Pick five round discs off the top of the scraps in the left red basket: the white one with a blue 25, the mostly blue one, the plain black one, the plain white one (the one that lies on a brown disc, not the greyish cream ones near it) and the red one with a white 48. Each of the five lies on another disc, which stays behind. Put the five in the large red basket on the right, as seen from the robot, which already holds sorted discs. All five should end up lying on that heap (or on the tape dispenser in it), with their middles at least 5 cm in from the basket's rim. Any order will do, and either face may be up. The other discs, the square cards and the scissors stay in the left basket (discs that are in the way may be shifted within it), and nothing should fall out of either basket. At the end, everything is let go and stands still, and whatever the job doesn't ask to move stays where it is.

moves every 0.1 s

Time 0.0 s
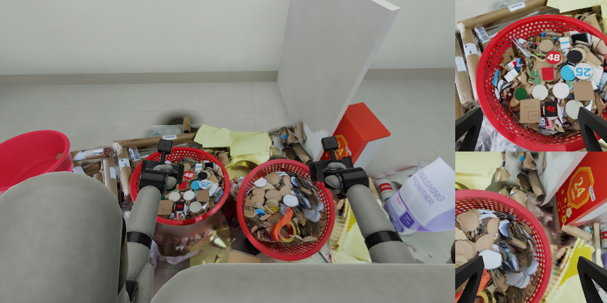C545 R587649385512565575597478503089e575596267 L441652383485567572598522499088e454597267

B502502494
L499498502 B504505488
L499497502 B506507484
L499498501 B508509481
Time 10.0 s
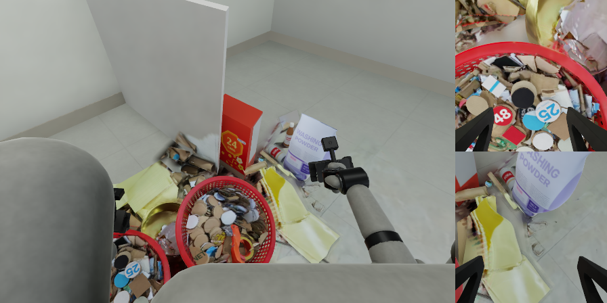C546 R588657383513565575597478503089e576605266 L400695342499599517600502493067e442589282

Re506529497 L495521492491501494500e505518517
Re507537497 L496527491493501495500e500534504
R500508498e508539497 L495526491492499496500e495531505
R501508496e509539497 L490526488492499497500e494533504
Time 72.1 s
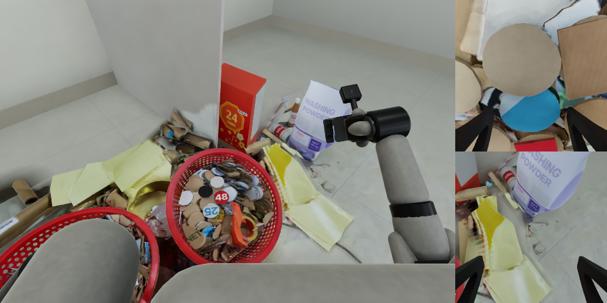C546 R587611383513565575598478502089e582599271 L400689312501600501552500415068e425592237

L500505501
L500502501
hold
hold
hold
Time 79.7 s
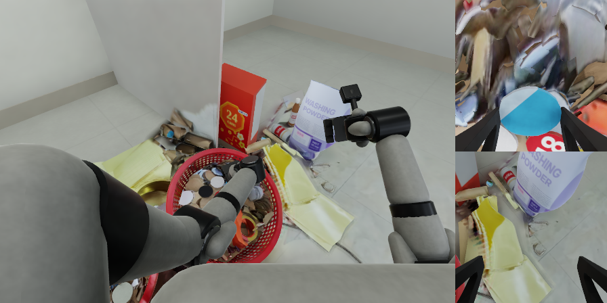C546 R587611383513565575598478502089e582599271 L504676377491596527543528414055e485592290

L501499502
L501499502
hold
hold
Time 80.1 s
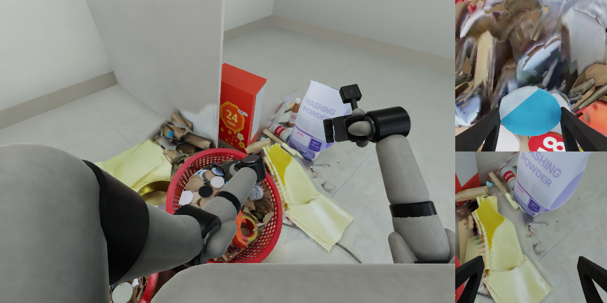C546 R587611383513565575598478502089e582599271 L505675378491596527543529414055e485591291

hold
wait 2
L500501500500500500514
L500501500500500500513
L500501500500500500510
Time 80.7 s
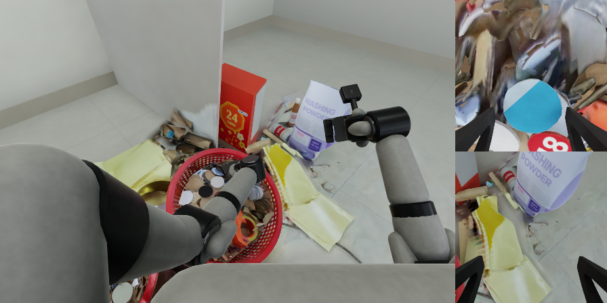C546 R587611383513565575598478502089e582599271 L505676378491596527543529414065e485591291

hold
hold
hold
L500491499
L499481499
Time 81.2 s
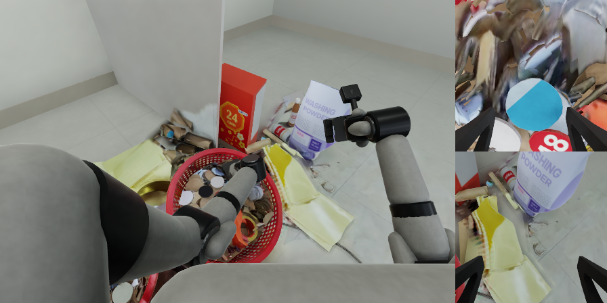C546 R587611383513565575598478502089e582599271 L505675378491596528543529415066e485592290

L492463492498500499500
L483454483495499500500
L474453479489499499500
L471458478483499497500
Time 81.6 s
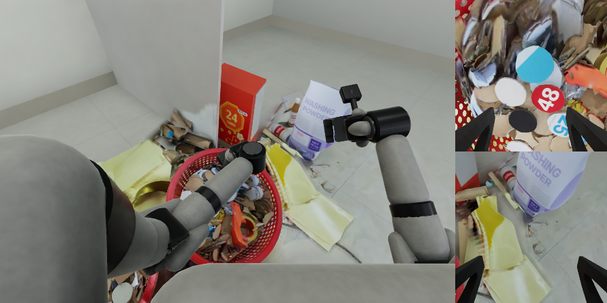C546 R587611383513565575598478502089e582599271 L502657373493598521544522413066e471592289

L475463484485499498500
L482467490489499499500
L493484492494500499500
L497496496e492491504
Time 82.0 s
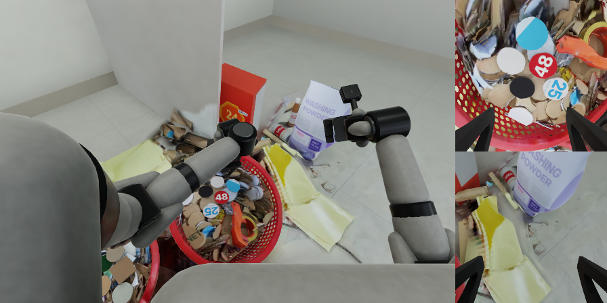C546 R587611383513565575598478502089e582599271 L496643370496600506544508411066e459582295

L499503495e496496502
L499504495
L497502498
L498502497
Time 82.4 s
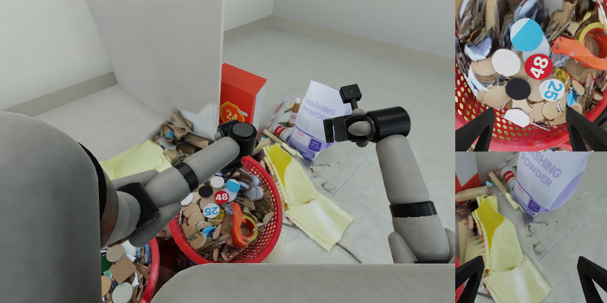C546 R587611383513565575598478502089e582599271 L496644369496600505544506411066e459581295

L499502497
L499503498
L501502499
hold
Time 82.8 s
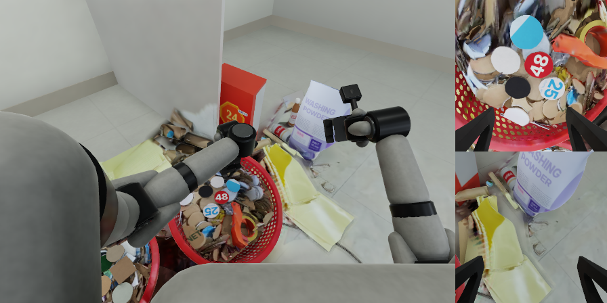C546 R587611383513565575598478502089e582599271 L495644368496600505545506411066e459581295

hold
hold
hold
hold
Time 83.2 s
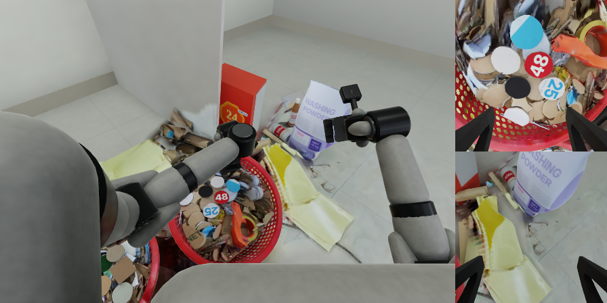C546 R587611383513565575598478502089e582599271 L495644368496600505545506411066e459581295

hold
hold
hold
hold
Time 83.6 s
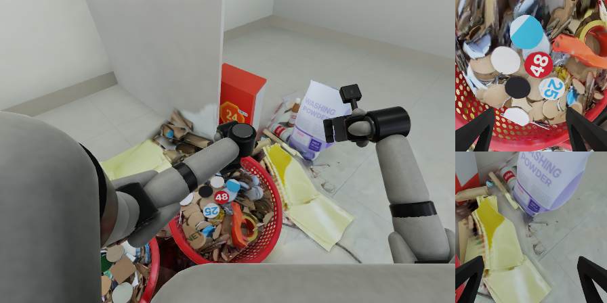C546 R587611383513565575598478502089e582599271 L495644368496600505545506411066e459581295

hold
hold
hold
hold
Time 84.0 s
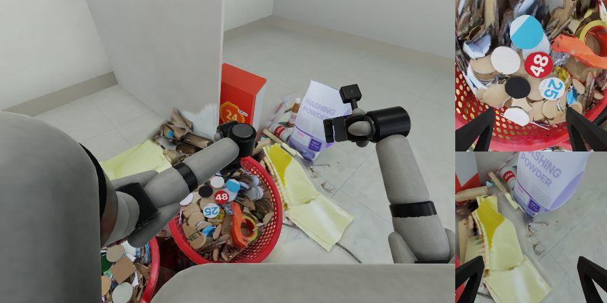C546 R587611383513565575598478502089e582599271 L495644368496600505545506411066e459581295

done
